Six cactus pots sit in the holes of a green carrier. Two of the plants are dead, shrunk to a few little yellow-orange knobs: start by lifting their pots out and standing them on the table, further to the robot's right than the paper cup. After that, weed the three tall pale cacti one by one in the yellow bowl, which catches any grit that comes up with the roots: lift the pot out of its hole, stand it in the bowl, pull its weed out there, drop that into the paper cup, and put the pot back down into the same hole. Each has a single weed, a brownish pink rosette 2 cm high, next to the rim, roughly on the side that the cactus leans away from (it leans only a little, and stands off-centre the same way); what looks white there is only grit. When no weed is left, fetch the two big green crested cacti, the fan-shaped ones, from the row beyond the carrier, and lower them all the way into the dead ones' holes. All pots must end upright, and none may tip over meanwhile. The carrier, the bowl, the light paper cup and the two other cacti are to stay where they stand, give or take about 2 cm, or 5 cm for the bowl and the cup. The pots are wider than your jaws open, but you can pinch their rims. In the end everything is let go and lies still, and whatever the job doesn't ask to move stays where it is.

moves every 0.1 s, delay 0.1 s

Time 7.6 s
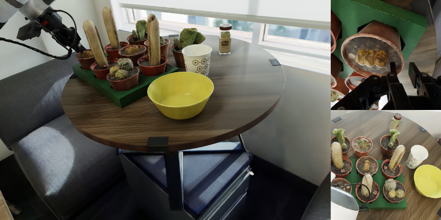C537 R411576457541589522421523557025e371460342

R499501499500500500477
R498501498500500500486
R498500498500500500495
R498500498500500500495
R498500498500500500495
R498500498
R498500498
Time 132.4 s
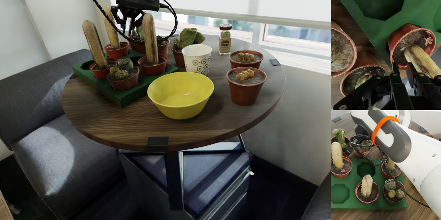C537 R454568470463591522408468479018e407491360

R507508496496503498500
R507509497496503498500
R507508496496503498500
R507505495496503498500
R508502494496503498500
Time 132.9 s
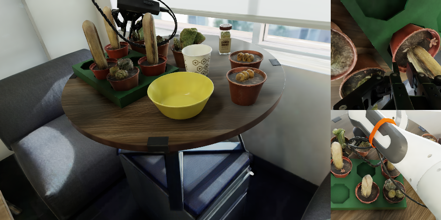C537 R454571471463591521408468479018e407492361

R508500494496503498500
R508500493496502498500
R508500493496502498500
R507500494496502498500
R504500495497501499500
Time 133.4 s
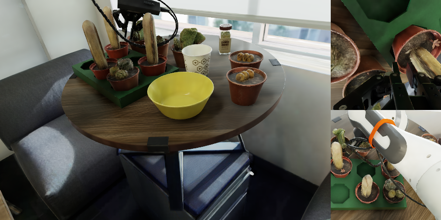C537 R455572470465591521407469481018e407493361

R501500497
R499500498
R499500499
hold
hold
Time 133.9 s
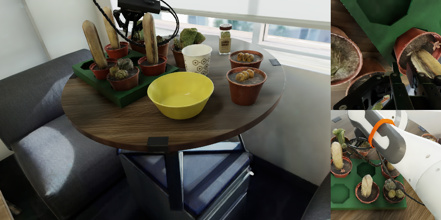C537 R456572469466592519407469482018e407493362

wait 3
R497506501
R495511502
R493514503
R494513503
R496513503
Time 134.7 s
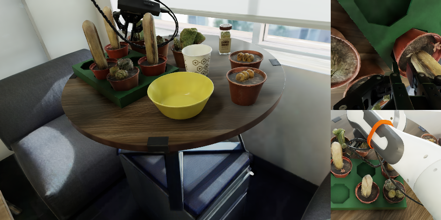C537 R454574470465592518407468482018e408494362

R497511503
R497511502
R497511502
R497510502
R497510502
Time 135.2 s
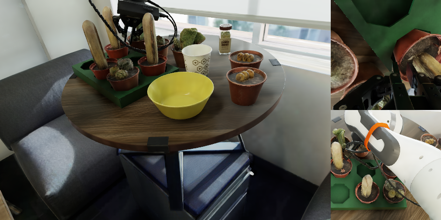C537 R453577471464592517407467481018e408495363

R498507501
R499505501
R500503500
R500502500
R500502500
R500502500
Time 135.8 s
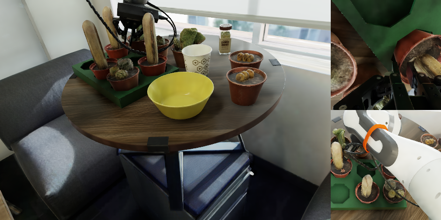C537 R452579471464592517407467482018e408495363

R499502499501501499481
R499500498501500500481
R498498497500500500484
R498496498500500500493
R499497498500500500495
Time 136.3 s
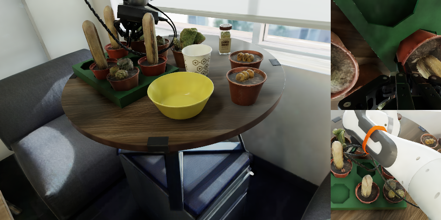C537 R453580472466592519407469482005e407495363

R499497498500500500495
R499497498500500501495
R500497499
R500497500
R500497500
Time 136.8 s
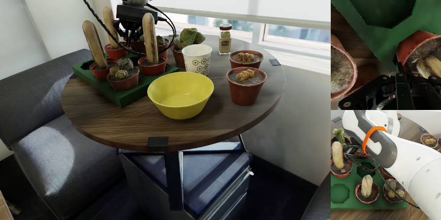C537 R452580471466592518407469482005e407494363

R500497500
R500497500
R499498501
R498498501
R498499501
R498499501
R499499502
R500499502
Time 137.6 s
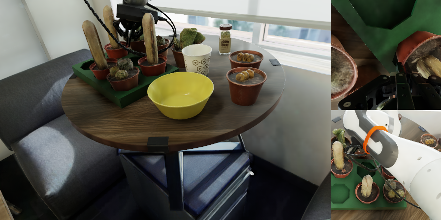C537 R452580471465592518407469482005e407494363

R500499502
hold
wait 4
R501495501
R501489501
R501479501
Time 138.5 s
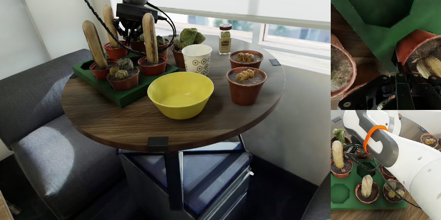C537 R452579471465592518407468482005e407494363

R501471500
R501468499
R501467497
R506467486
R511466476
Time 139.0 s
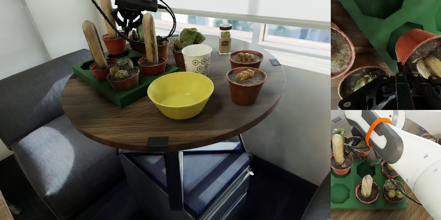C537 R453570471465592519407468480005e407493362

R518463462499504500495
R522460451499504500495
R523459442500505500495
R522460436499504499495
R517466438499504499495
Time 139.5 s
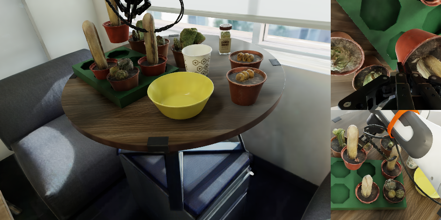C537 R462555459465591521407468484005e407485355

R512472443499504499495
R508478448499503499495
R503487463
R503490462499502499495
R504490460499503499495
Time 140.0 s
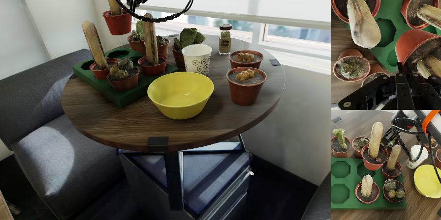C537 R468543441466592522406468487005e404476344

R506488454499503500495
R505490461499503500495
R507493459499503499495
R509497457500503499495
R510500452500503499495
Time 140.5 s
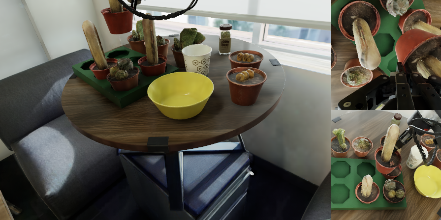C537 R471539429467592522406468490005e401471339

R507501461
R511505462500503499495
R514509462500503499495
R518513460500504499495
R515511468500503499495
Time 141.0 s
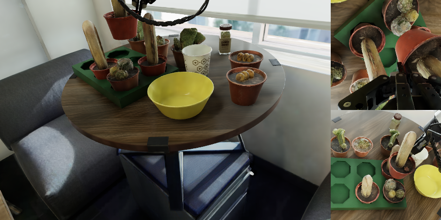C537 R477540415467592523406468492005e400469334

R518513469500503499495
R522515470500503499495
R527519469500504498495
R523517476501503498495
R527520476501503498495
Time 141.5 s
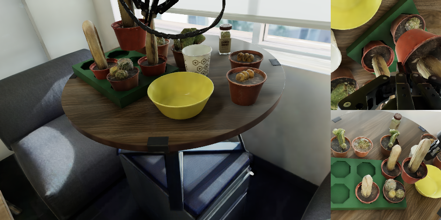C537 R483545404467592523406467495005e401469331

R530523477501503498495
R534525475500503498495
R529521481
R532521481
R536522481
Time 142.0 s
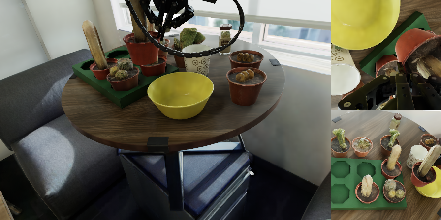C537 R491551394467591524406467497005e406471330

R540525478
R534521482
R536523480
R537525480
R539526478
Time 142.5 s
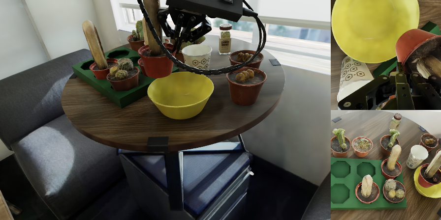C537 R500558387467591525406467498005e412477329

R536528479
R533529480
R524531486
R517531491
R512527495498499498495
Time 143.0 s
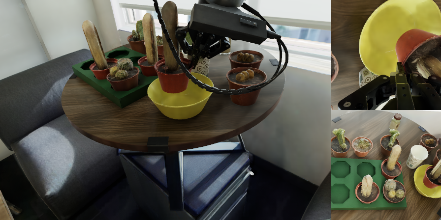C537 R509566382468591527406467498005e419483328

R510524497498499497495
R510521497498500497495
R509518497498500497495
R508515496498500497495
R507514496498500497495
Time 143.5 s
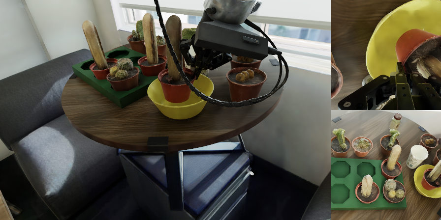C537 R510574381467591527406466498005e421486329

R506514496497500497495
R506515496497500497495
R505514496497500497495
R505514496497500497495
R504514496498500497495
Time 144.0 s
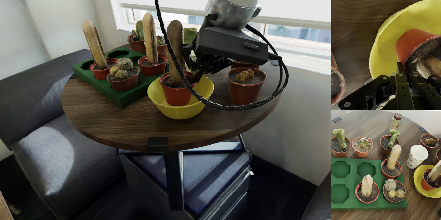C537 R511576381467591527406466498005e422487329

R504512496498499497495
R504510496498499497495
R504508496497500497495
R504507496497500497495
R504507496497500497495
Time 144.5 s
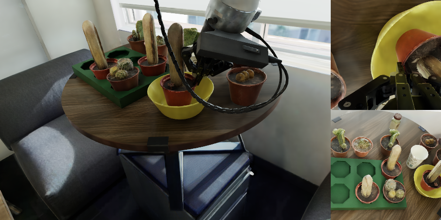C537 R511578381467591527406467497005e422488329

R502506497497500498495
R501504498
R500502499
hold
hold
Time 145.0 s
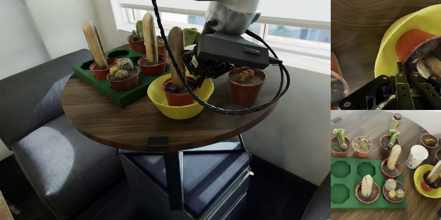C537 R512580381469592525405469498005e422488329

hold
hold
hold
hold
hold
hold
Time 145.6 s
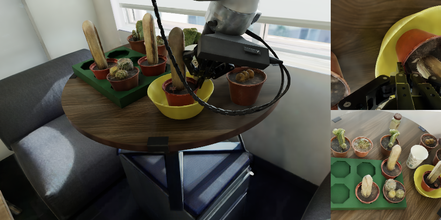C537 R512580380469592524405469498005e422488329

hold
hold
hold
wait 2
R500499500500500500514
R500500499500500500514
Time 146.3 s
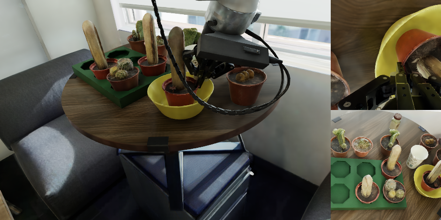C537 R512580380469592524405469498005e422488330

R500500499500500500514
R499501499500500501505
R502492496
R506482493
R509467488502504499500
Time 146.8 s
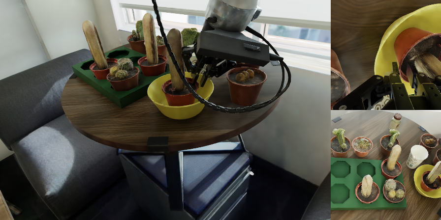C537 R512578380470592524405469499019e421487329

R512456485503508496500
R502458481505514493500
R489463480506519491500
R474476481506522490506
R461486482506524489506
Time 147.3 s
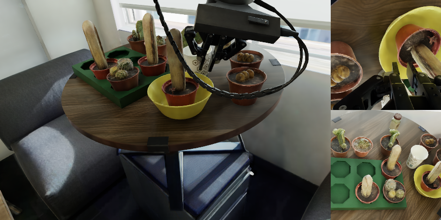C537 R516564374481593530403477511019e415479326

R451495485505524488505
R446501486504525488500
R446507490503524488500
R451511495502521488500
R459511499501518490500
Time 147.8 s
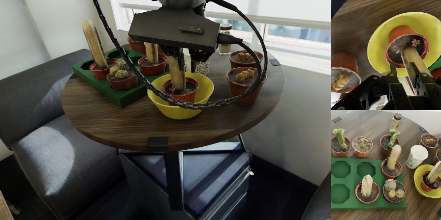C537 R504562370504593537408489538025e393462321

R471512503501514492500
R482512505501510494500
R491511505501507495500
R496510505501506496500
R499509506501505496500
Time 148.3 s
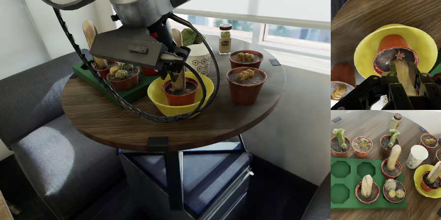C537 R495567370517592535414497551025e381457320

R500508507501505497500
R500507508501504497500
R500506508501504497500
R501504507502503497500
R502502506502502498500
